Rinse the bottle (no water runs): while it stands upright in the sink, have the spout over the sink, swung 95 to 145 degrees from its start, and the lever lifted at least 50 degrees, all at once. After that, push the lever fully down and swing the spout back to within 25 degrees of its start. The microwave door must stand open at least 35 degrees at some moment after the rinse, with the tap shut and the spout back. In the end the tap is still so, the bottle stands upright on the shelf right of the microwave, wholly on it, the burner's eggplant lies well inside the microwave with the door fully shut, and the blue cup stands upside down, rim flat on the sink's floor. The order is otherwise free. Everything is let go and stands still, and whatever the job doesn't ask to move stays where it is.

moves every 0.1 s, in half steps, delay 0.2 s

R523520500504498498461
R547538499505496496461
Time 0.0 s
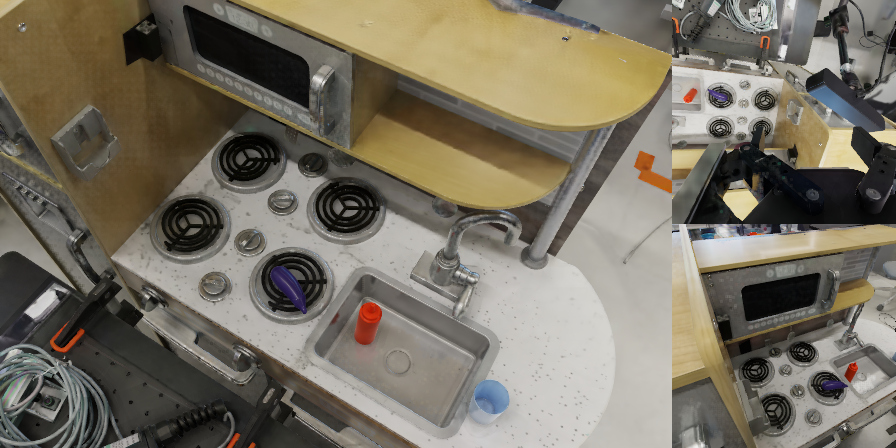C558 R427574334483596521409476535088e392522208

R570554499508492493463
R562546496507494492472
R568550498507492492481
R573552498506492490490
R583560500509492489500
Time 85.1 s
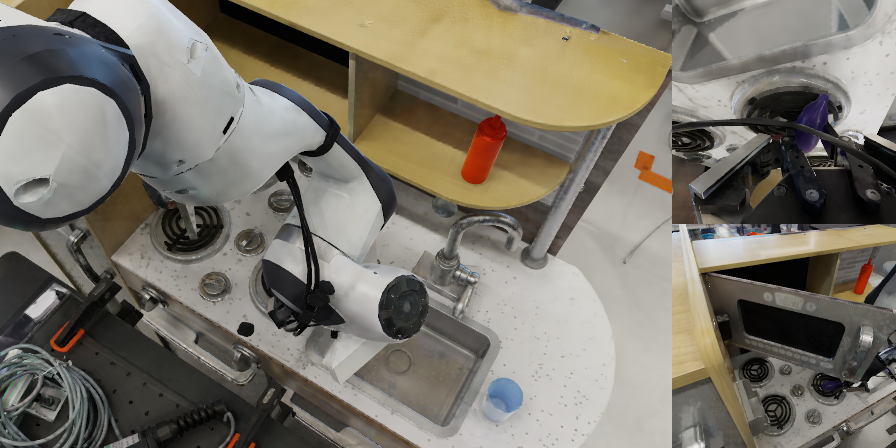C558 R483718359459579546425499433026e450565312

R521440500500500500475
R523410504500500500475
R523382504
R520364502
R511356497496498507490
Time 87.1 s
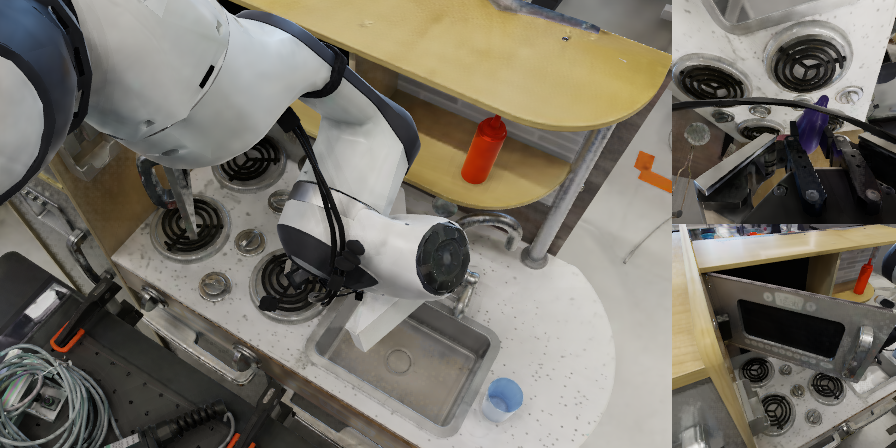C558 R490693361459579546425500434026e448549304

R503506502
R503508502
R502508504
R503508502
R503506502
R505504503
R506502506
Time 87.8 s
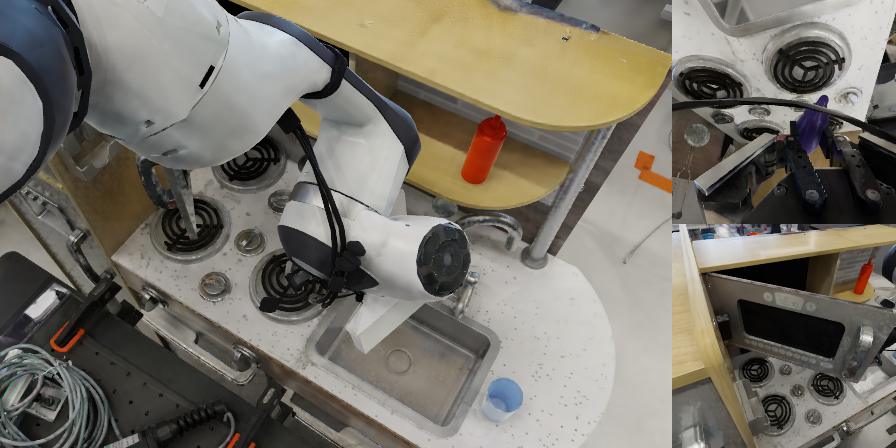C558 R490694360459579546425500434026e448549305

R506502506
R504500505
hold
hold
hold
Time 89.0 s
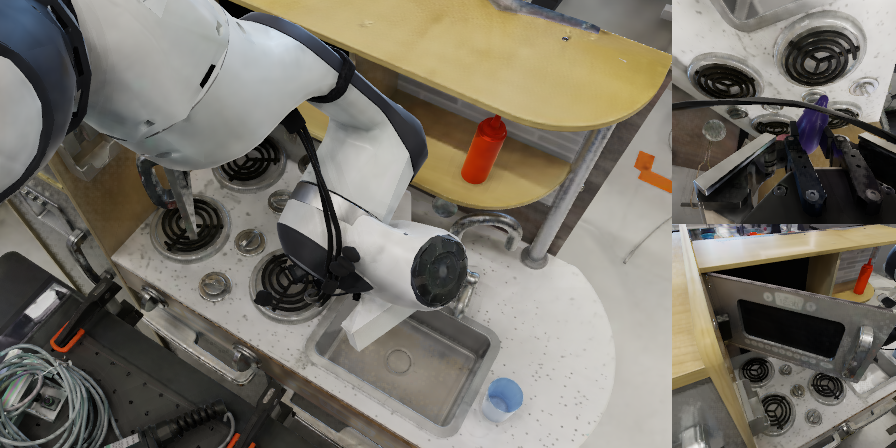C558 R492690365464575556416502445026e447547303

R490396506518556508490
R485398505518556508490
R479396516518556508490
R474394524517554507490
R465394549513548505490
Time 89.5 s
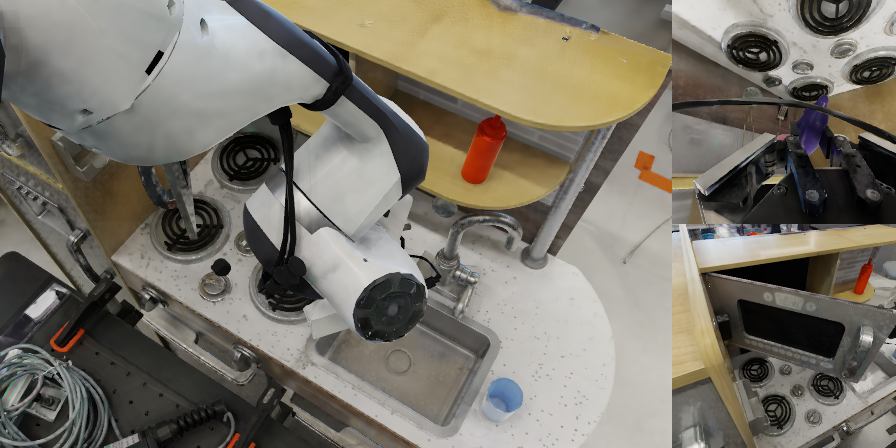C558 R494674371482563575403502475026e442537297

R456396569510540503490
R450414575505528503490
R449434572501520503490
R459452564498516503490
R471474566496514502490
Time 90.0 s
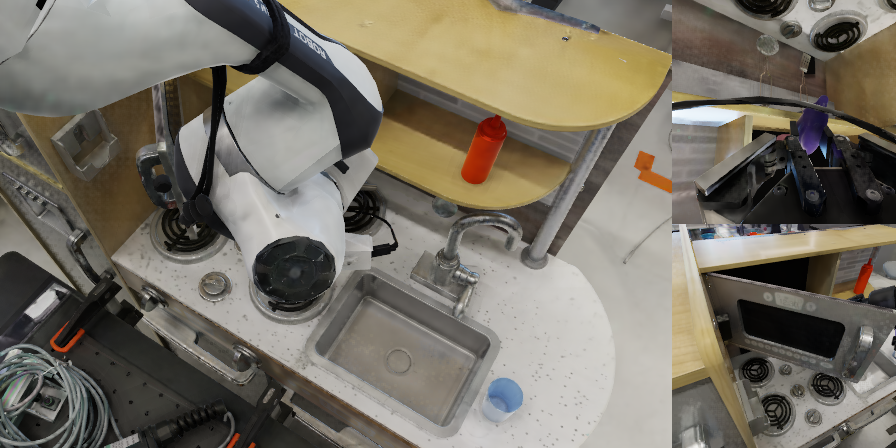C558 R488657387498555584400501497026e435529292

R477488572495512501490
R483500553493510500490
R488514560493508500490
R494524563492508502490
R498526552492508502490e489530542
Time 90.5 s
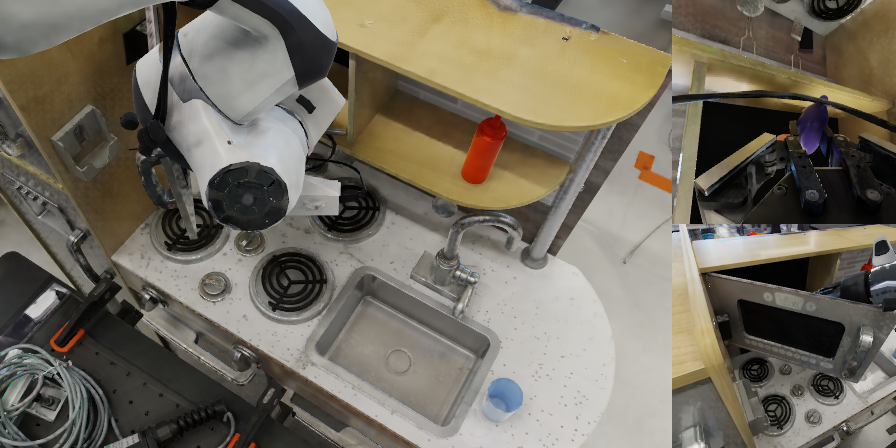C558 R483651400500553585400501499026e431530295

R511528550493508500490e493534544
R519528543493508500490
R526524536491508499490
R530526529491508499490
R526526522491508499490
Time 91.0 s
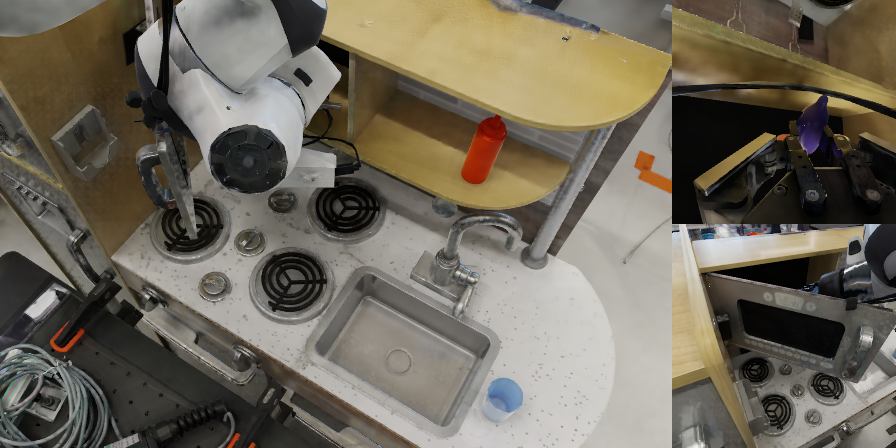C558 R484653411500553585400500500026e430535301

R522524517491506499490
R518524513491506499490
R514522508491506499490
R511524504491504499490
R509526501491504499490
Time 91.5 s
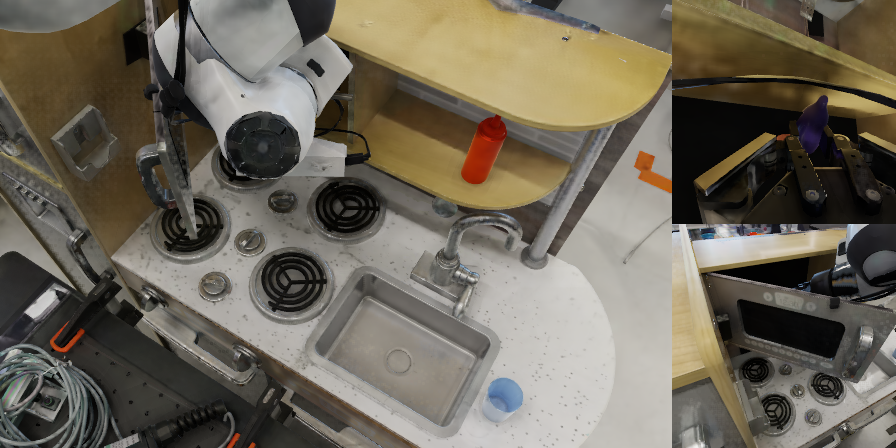C558 R487655415501553585400500501026e431538304

R508528498493504500490
R507526495493504500490
R507520495493506500490
R506514494493506500490
R505514491493506500490
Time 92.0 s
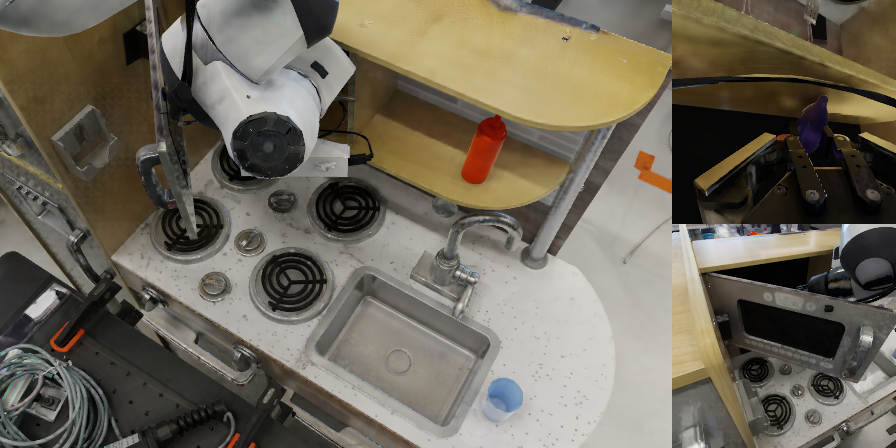C558 R487658417501553585400500501026e432541306

R505514491493506500490
R503514490493506500490
R503514490493504500490
R501512491495504501490
R500512493
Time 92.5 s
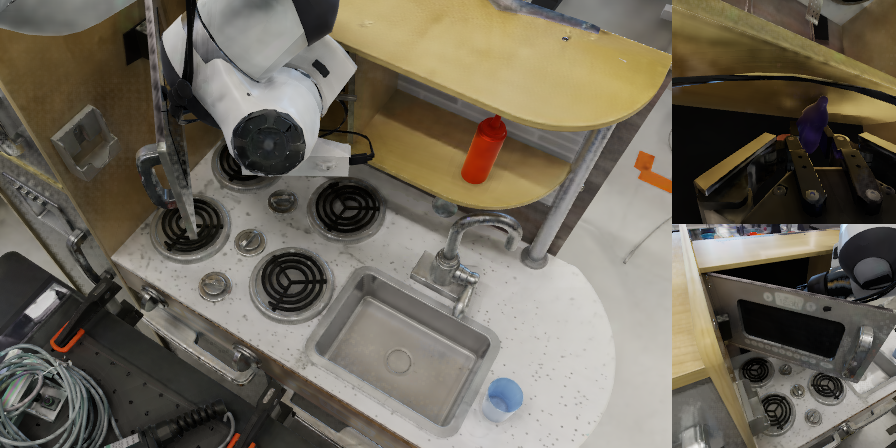C558 R488658417502554584400500502026e432541306

R499510495
R497510494
R497510494
R497510494
R497510494498498499514
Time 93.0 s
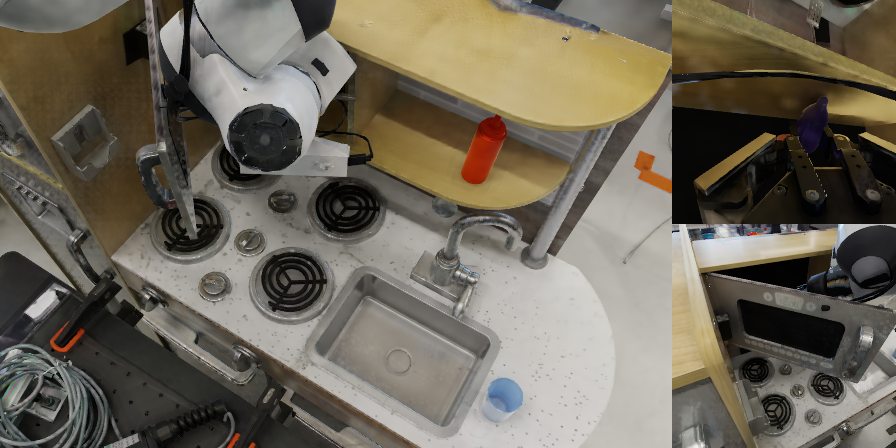C558 R488658416503555583400500503026e432541307

R497508494498498499514
R497508494498498499514
R495504497500498500508
R486474488
R479452476
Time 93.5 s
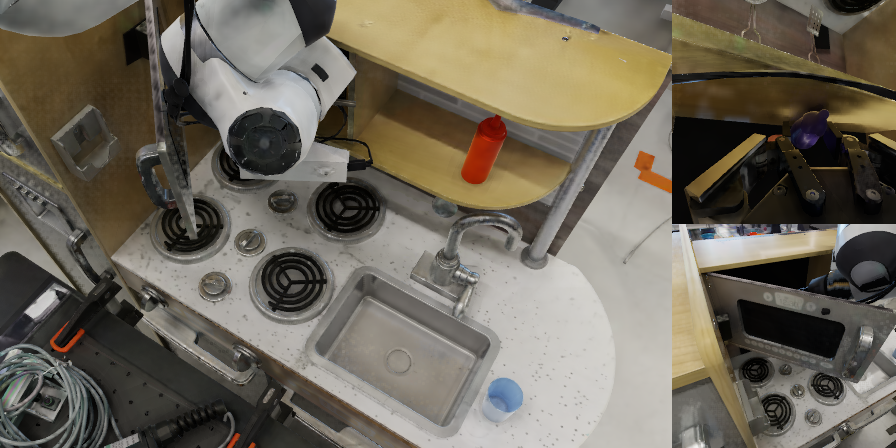C558 R488661415503557582400500504040e432541307

R466448451
R455448426
R466452402
R480454390
R492456401507500500500
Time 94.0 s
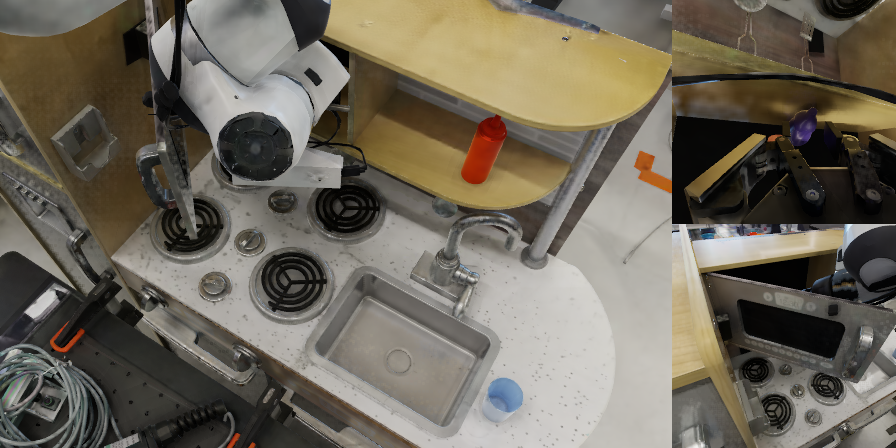C558 R485659409503558581400500503040e431537303

R501454402509496501461
R504454401509494501461
R504456405507492500463
R501456402504488500472
R498456400502484501481
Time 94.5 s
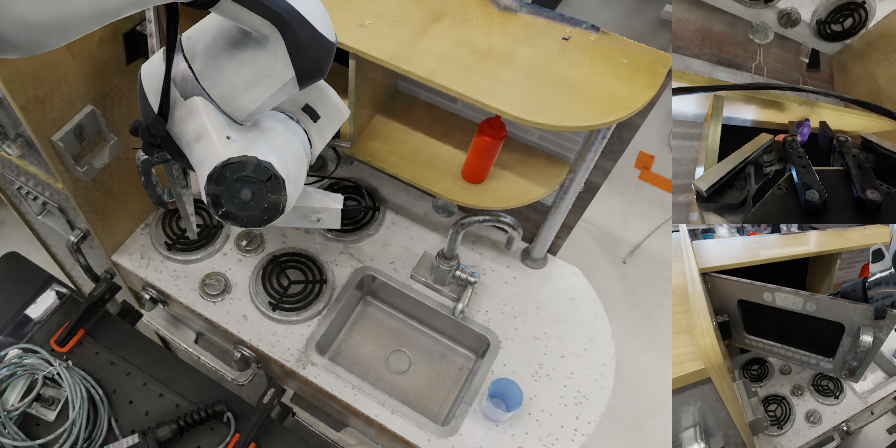C558 R488657392504560580400501504019e431530295

R495456396501480503490
R490458421502484504500
R484458419504486505500
R475462414501484505500
R473464403500482507500
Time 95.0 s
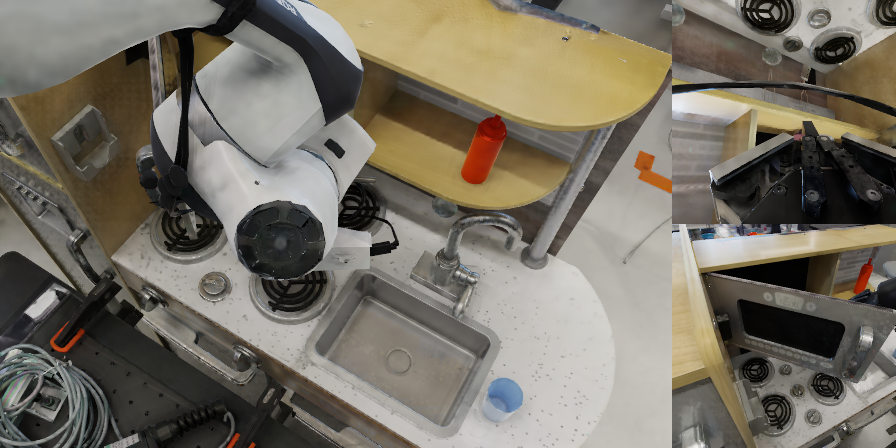C558 R492655376499564577400503496000e432525287

R473462422503486506500
R462462422503488506500
R444464421503486506500
R432466414503484506500
R439466430505488507500
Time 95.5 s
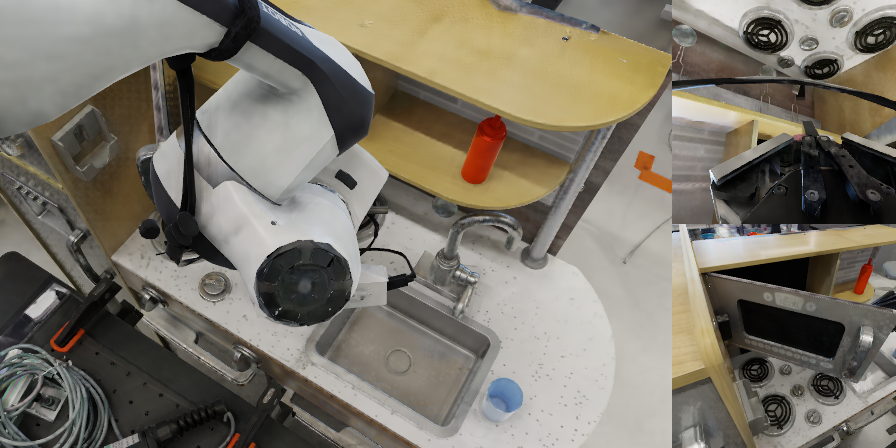C558 R490655362493568573401503488000e431520279

R432466433506488506500
R423466433506488506500
R413470427504486505500
R427470439507488504500
R418470446508490502500
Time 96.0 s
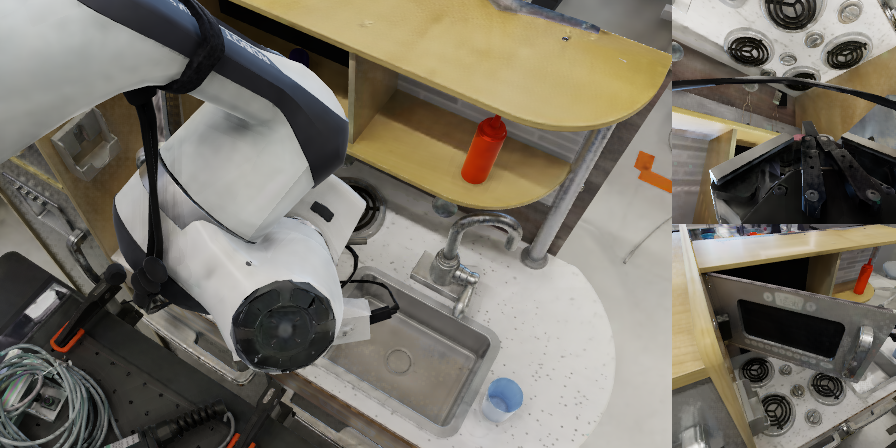C558 R481654350487570570402501482000e428516270

R411470451506492501500
R405474452506492501500
R394474460505494499500
R387474467505496499500
R391474477507498500500
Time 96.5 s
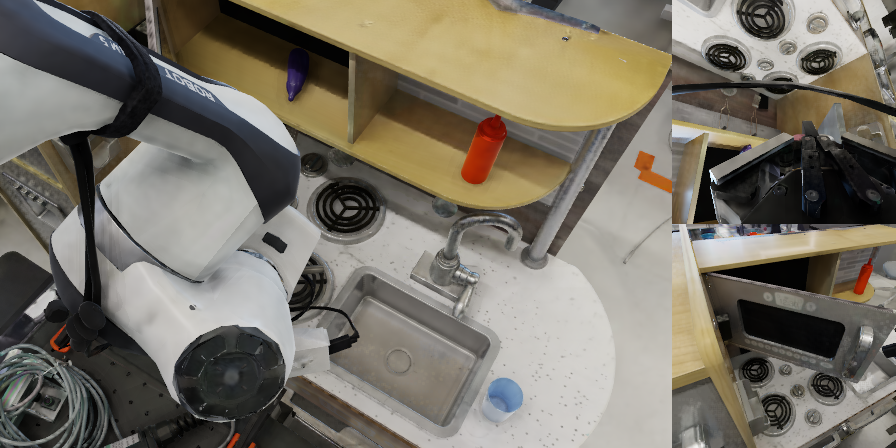C558 R469653342484570569402499478000e423513261

R391476497507498500500
R394478515508498498500
R416482518508498498500
R426486532505498499500
R441488538
